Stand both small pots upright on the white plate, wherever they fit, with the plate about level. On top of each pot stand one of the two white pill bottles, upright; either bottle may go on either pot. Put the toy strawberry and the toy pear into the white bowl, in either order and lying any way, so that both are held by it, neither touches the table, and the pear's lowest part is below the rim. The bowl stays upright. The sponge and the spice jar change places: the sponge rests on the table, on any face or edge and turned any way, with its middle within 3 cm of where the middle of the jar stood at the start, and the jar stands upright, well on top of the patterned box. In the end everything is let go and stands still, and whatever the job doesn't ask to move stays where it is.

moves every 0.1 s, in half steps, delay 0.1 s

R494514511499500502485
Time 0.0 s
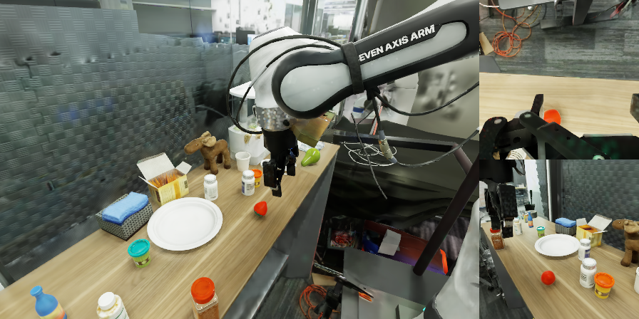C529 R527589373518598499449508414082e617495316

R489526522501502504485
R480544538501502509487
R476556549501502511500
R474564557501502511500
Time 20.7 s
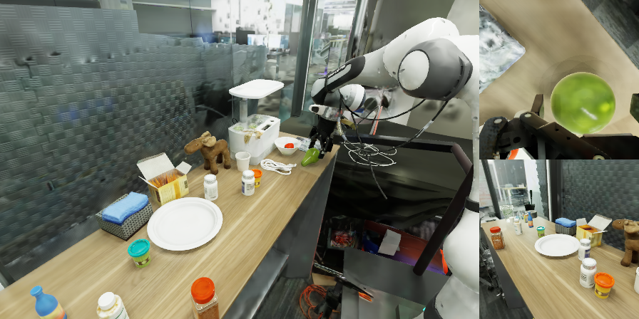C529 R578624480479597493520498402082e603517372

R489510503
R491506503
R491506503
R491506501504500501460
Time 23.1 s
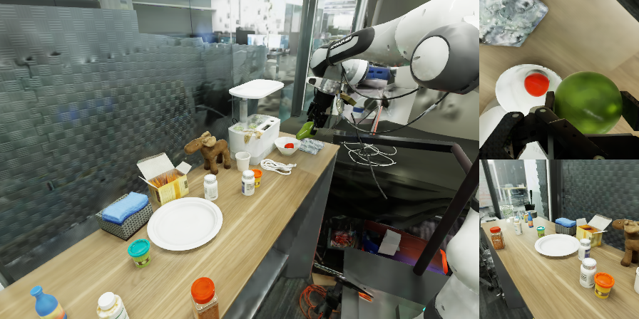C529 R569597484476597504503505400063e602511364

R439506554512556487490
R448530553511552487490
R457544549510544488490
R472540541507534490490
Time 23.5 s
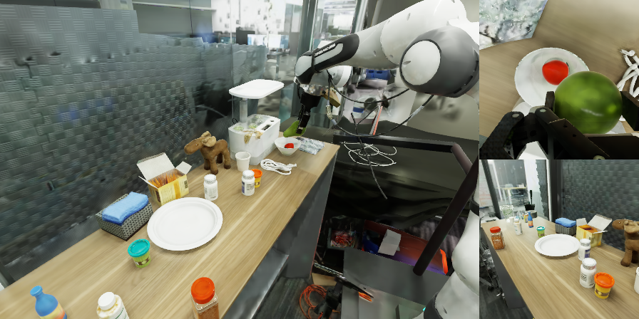C529 R558599489483597514478511403063e597512365

R489540534504522493490
R502534526504514495490
R508528521504510495490
R507524517502508494490
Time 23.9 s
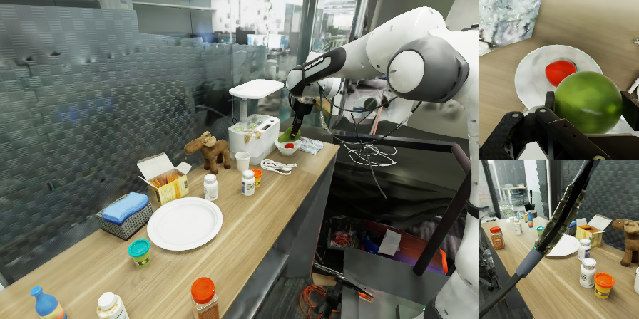C529 R555606492486597518470513406063e593515367

R505516512501506496490
R501512511501504496490
R501510509501504496490
R501512509
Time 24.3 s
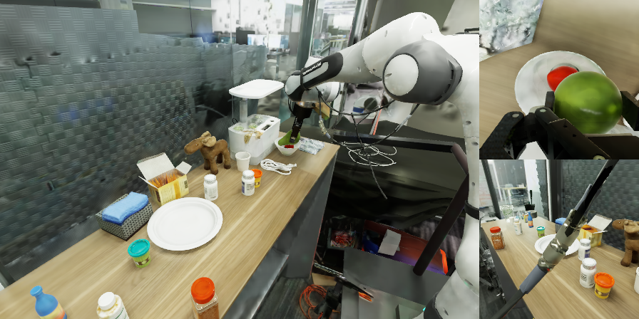C529 R556610493487598518469513406063e593517369

R501514509
R501516509
R500512506
R500506506
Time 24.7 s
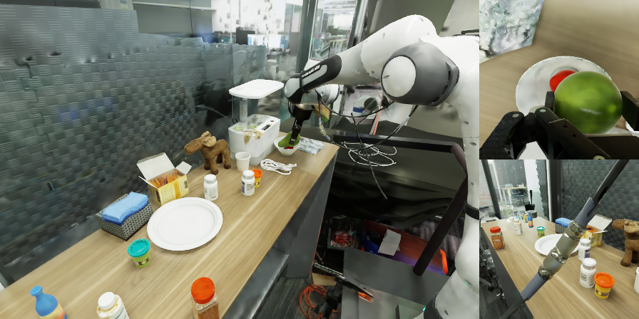C529 R556612493487598518469513406063e592518369

R500502506
R498498506
R499496504
R499496504
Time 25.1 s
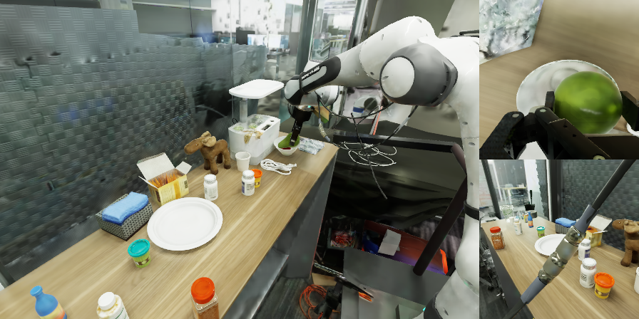C529 R556613493487598518469513406063e592518370

R499496504
R499496504
R497496503
R499496504
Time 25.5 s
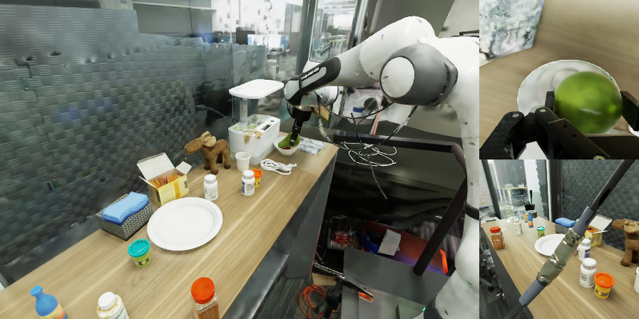C529 R556613494489598518468514406063e592518370

R499498504
hold
hold
hold
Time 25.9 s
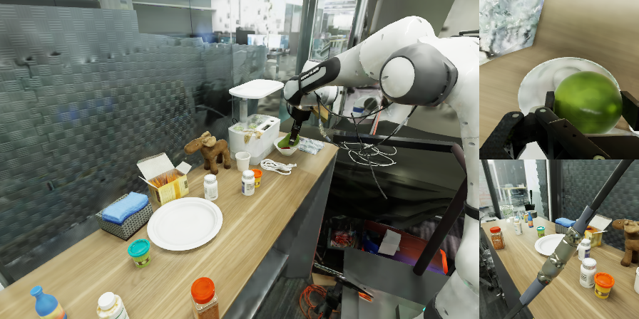C529 R556613494489598519467514407063e592518370

hold
hold
hold
hold
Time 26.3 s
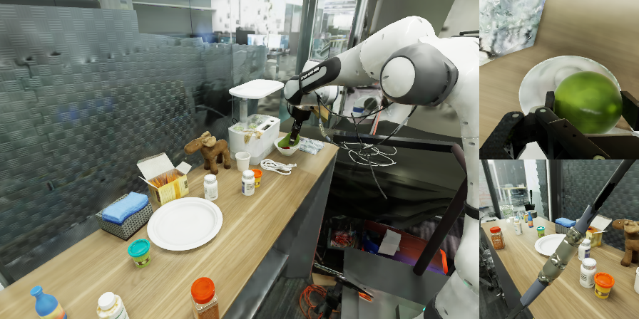C529 R556613494488598519467514407063e592518370

hold
R501500498500500500514
R501500498500500500510
R501500498500500500510
R501498498500500500505
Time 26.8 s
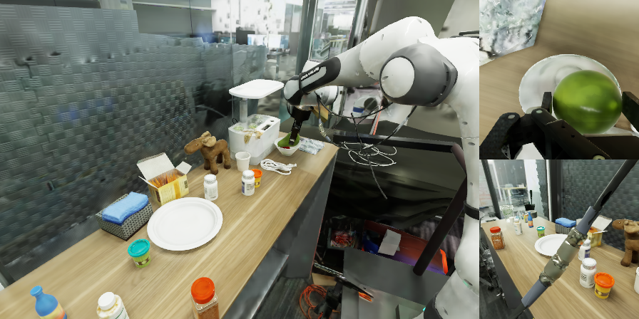C529 R556613494488598519467514407070e592518370

R501478498
R501456498
R498424487498506499500
R496398473496514499500
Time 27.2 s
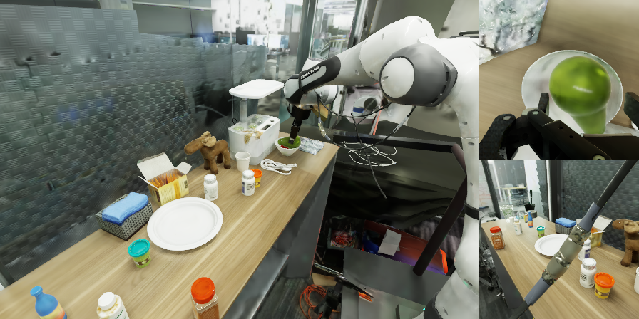C529 R556611495488597520467515407073e592518369

R489400450494526498500
R481414429494536498500
R473444414492544498500
R470468404490548497500
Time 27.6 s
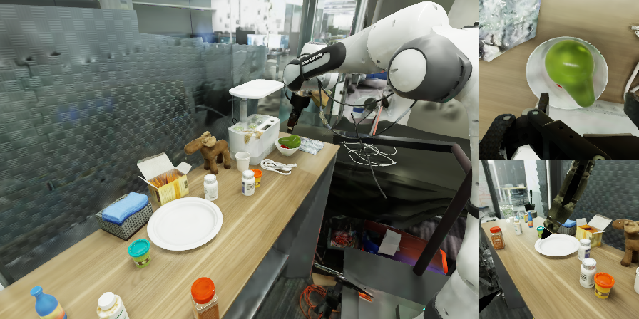C529 R553598492491598520456514411073e593514365

R473494399490552497500
R475506400490552497500
R477516400490552499500
R477520400490552499500
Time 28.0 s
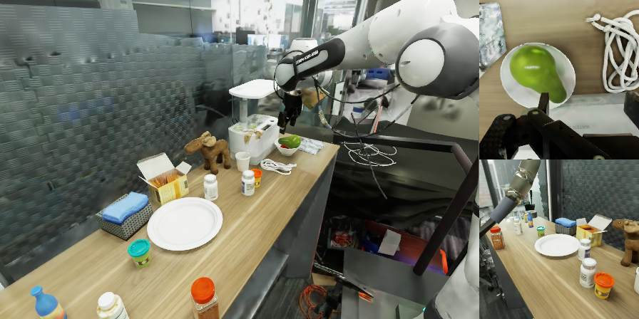C529 R546596481497598518435511425073e591510359

R475520402490554499500
R475520402489554501500
R472518405491554501500
R471518407491552501500
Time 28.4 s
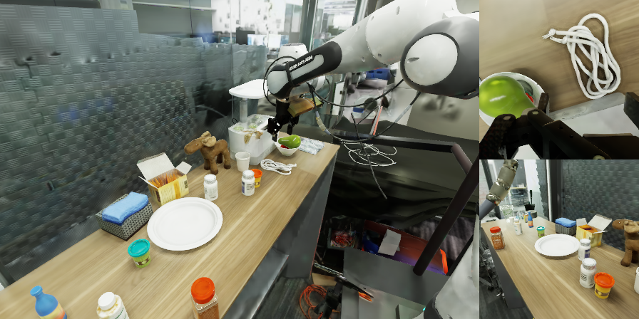C529 R539601470501599513417508444073e589509355

R470518409491552501500
R468518410491552501500
R467518412491554501500
R467518414491554501500
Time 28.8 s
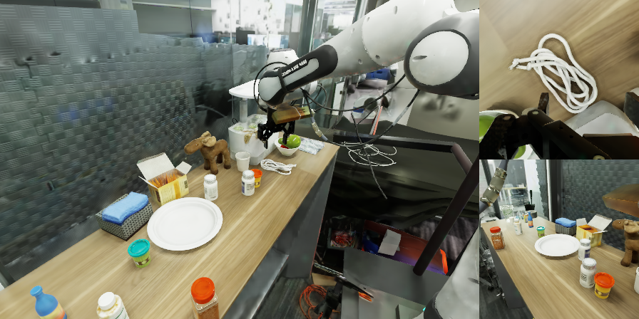C529 R532604460503600509406506468073e587508352

R464518415491554503500
R462518416491554503500
R459520418492554506500
R459518424491550508500
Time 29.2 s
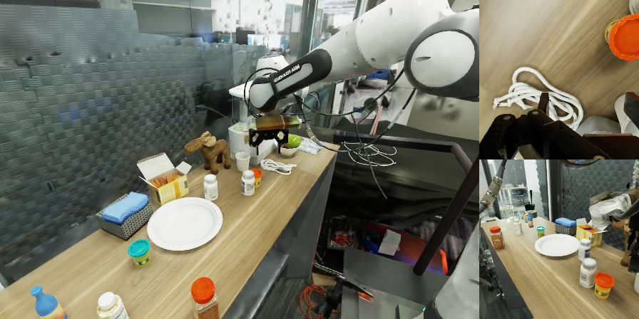C529 R524608450504600506400505494073e585508350

R470514436491538508500
R473510445491534508500
R477510453494530506500
R478510457494528506500
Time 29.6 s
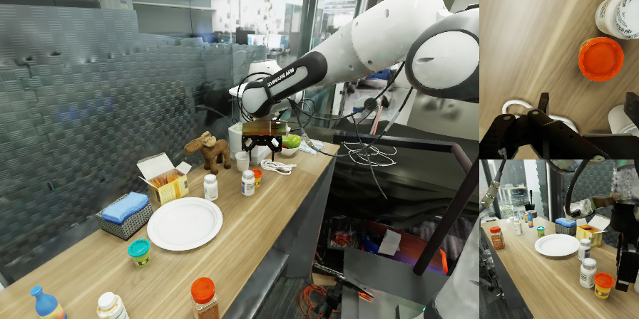C529 R518611443504600504401503513073e583508349

R479510460494524506500
R486508466494518506500
R488508471494516506500
R488508471496514505500
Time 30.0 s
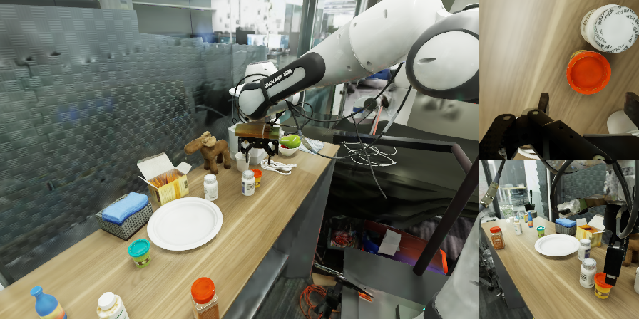C529 R515612440503600502403502523073e582508348

R486508472496514505500
R484510470496514505500
R484510472496514505500
R488508477496510505500
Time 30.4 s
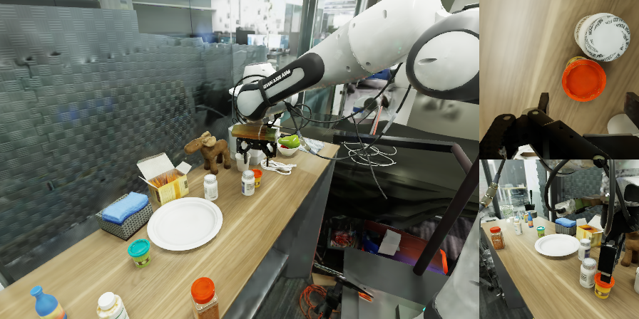C529 R514612438503600502404502528073e582508347

R493508483496508505500
R496506486496506505500
R496506486496504505500
R496506486496504505500
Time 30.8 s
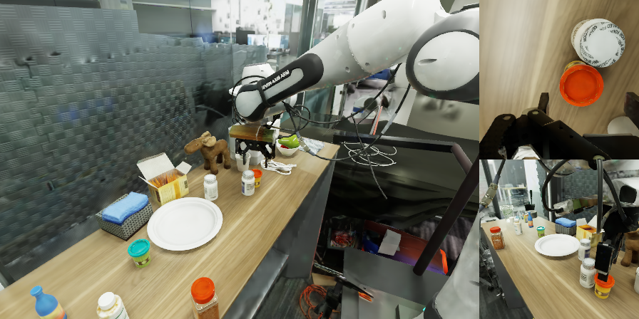C529 R513612437503600501405502530073e582508347

R496506486496504505500
R499504489
R500502494
R501500496
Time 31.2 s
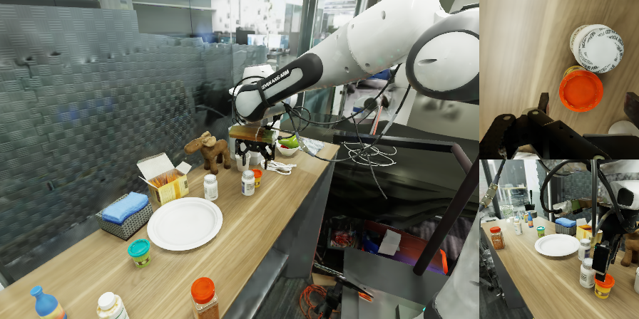C529 R512613436501600499405501532073e582508347

hold
R501496498
R501496498
R501494498
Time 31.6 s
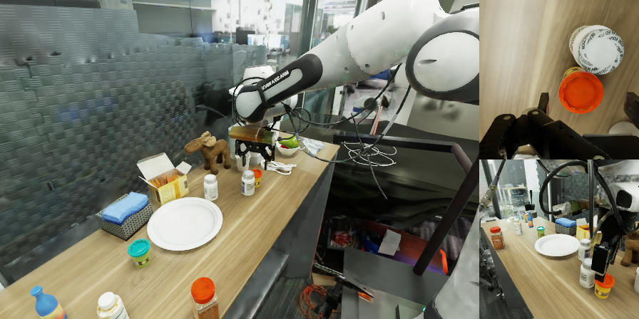C529 R512614436501600500405501533073e581508347

R503496497
R503496497
R503498499
hold
hold
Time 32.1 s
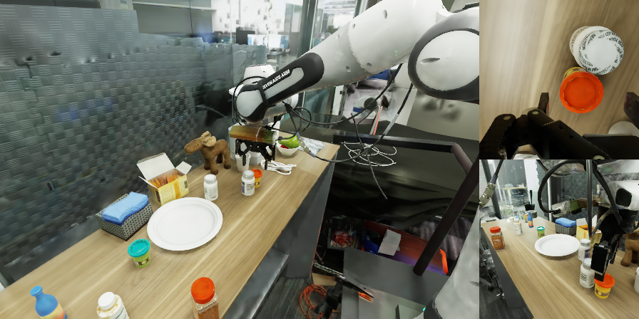C529 R512613436500600500405500533073e582507347

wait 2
R501514503
R505528506
R505526506
R502532507
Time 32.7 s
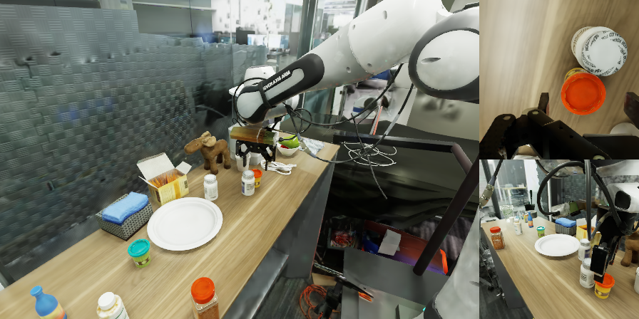C529 R513614435500600500405500532073e582507346

R498534508
R497534510
R495534509
R494532511
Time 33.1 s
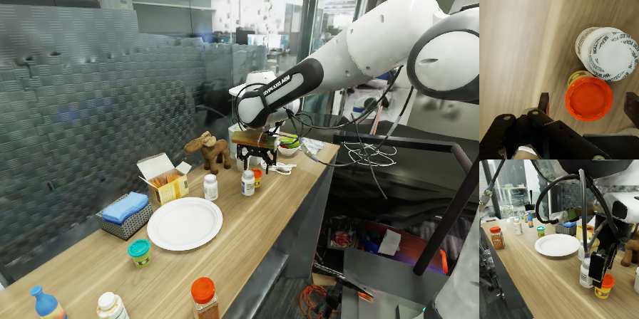C529 R514618435500600500405500532073e582508347

R494530511
R494530511
R494528511
R495522509
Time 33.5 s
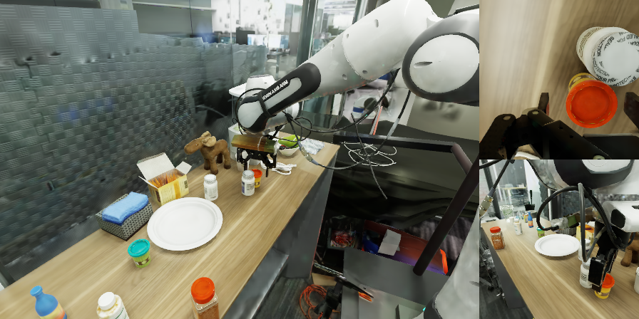C529 R514621435500600500405500532073e581508347

R495516509
R495512509
R495510509
R495510509500500500460
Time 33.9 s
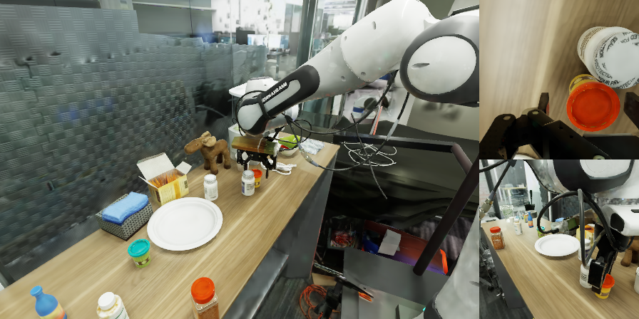C529 R514622435500600500405500532073e580509348

R495512509500500500460
R495510509500500500460
R496506507500500500460
R496500507500500500460
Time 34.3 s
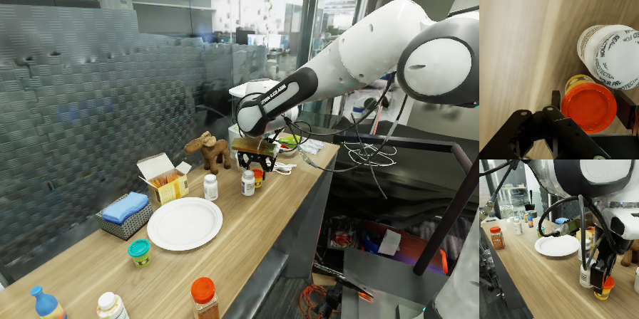C529 R513623436500600500405500532052e580509348

R496500505500500500460
R497500503500500500460
R498500499500500500460
hold
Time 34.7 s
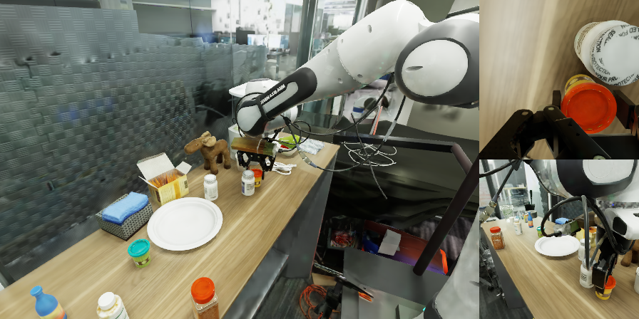C529 R513623436500600500405500532051e579510349

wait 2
R501480498
R501458498
R501418498
R504380495
R506352487
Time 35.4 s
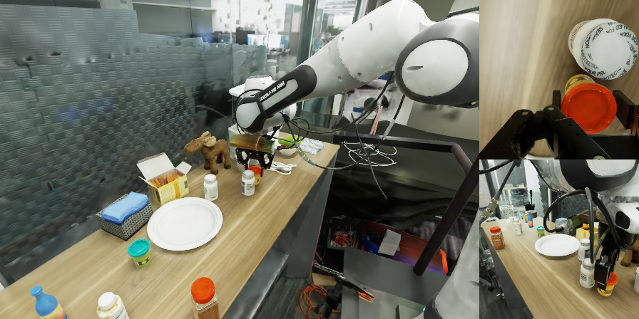C529 R511619437499600501405499532051e580509348

R509338480
R500360462
R488390446
R474430429500502494490
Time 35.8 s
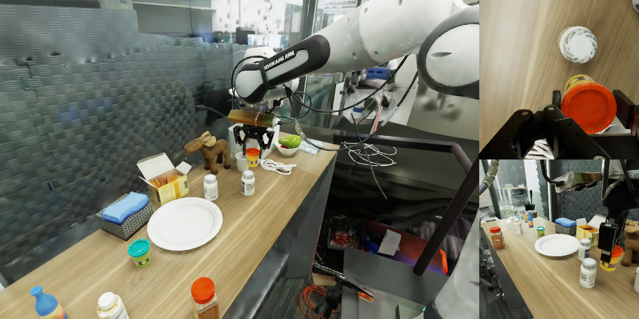C529 R509599436497600500405497531051e584506345

R467458420501504492490
R465480419502504492490
R465492419502504492490
R469498419502504492490
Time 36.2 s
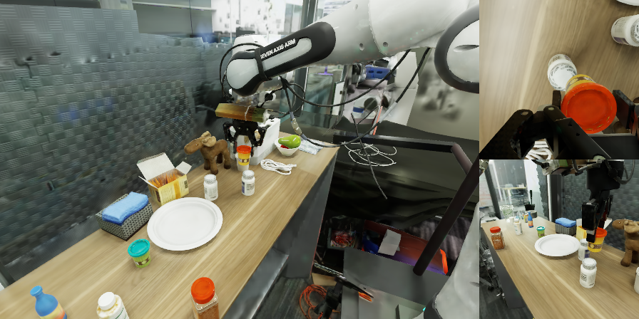C529 R500594425497600499405497530051e585504342

R471504419502506492490
R473508420504506493490
R472512422504506495490
R471516426506504495490
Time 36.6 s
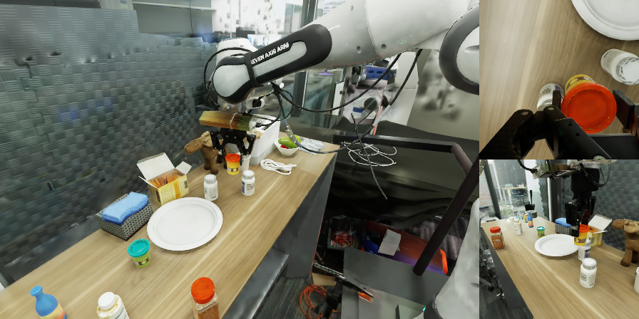C529 R492596414498600498405499530051e583504339

R468518429508504496490
R467520433507504498490
R464522434507506498490
R462524435507506498490
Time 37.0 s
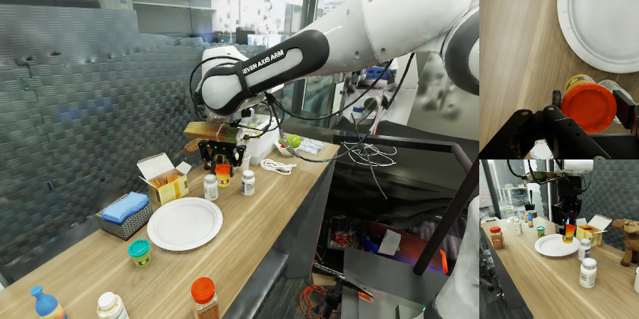C529 R485599402499600497405500530051e581505337

R460526435507506498490
R459528437507504498490
R459526437507504498490
R459526439507504498490
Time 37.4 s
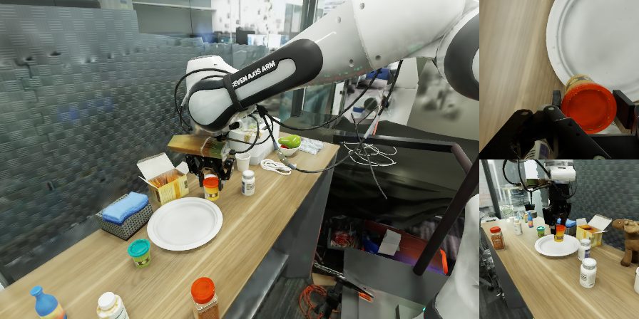C529 R477604391499600497405500530051e578506335

R459526439509504499490
R461534445509504499490
R466540456509504499490
R476534471507504498490
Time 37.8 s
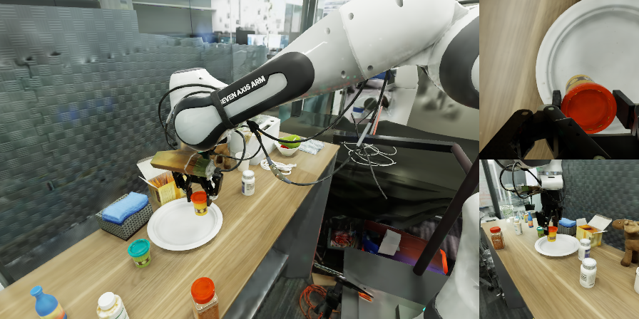C529 R470609381499600497405500530051e574507334

R489536488507504498490
R496534499509506499490
R499530504509506499490
R501526503509504499490
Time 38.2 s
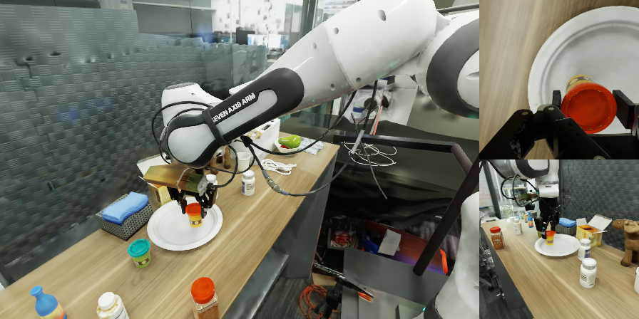C529 R467616378500600497405501530051e571509334

R504518501506504500490
R506512500506504500490
R508510501506504500490
R508510501506504500490
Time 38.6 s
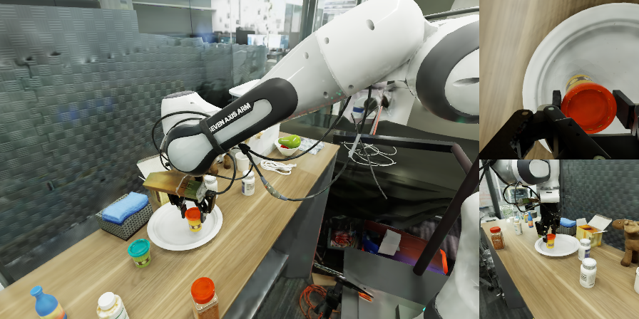C529 R467620378500600497405501531051e569511335

R508512501506504500490
R508514501506504500490
R508508501506504500490
R509502499506504500490
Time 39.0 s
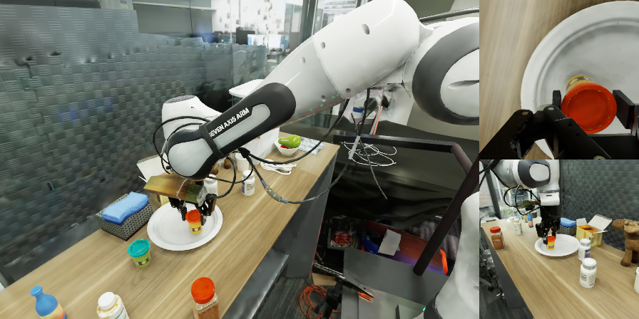C529 R467622378500600498405501531051e568511335

R509498499506504500490
R509498499506504500490
R509498499506502500490
R509498499506502500490
R509498499506502500490
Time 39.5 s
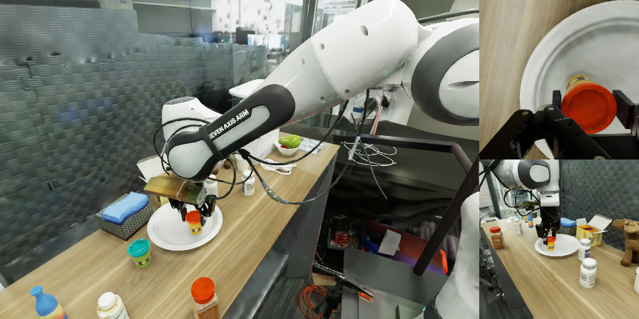C529 R467623378500600498405500531051e568511335

R511496499
R511496499
R510496501
R508496501
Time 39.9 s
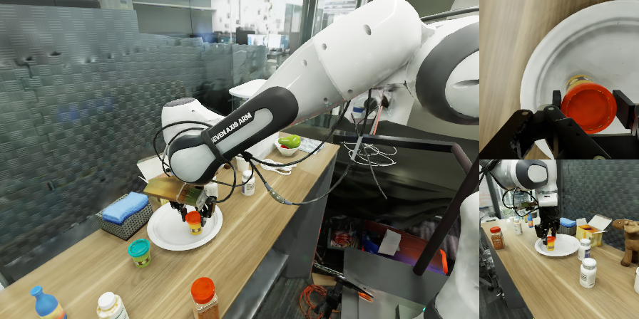C529 R467623378499600500405499532051e569511334

R506496502
R502496501
hold
hold
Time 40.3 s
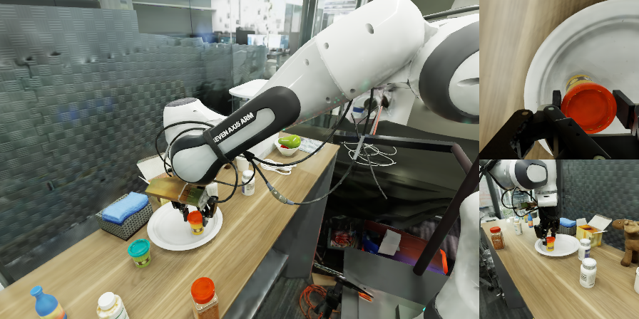C529 R468623378500600501405499532051e569510334

hold
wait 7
R500500500498500499516
R500500500498500499516
R500498500498500499516
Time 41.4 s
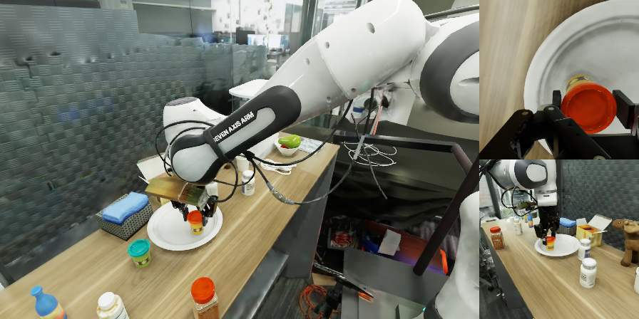C529 R468622378500600501405499532053e569510334

R500498500498500499511
R500478500
R500460500
R510438514
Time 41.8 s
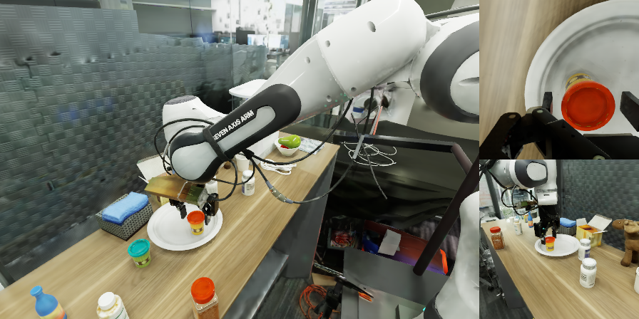C529 R468621378500600500405500532067e570510334

R523422528
R539432544
R549448558
R555472564
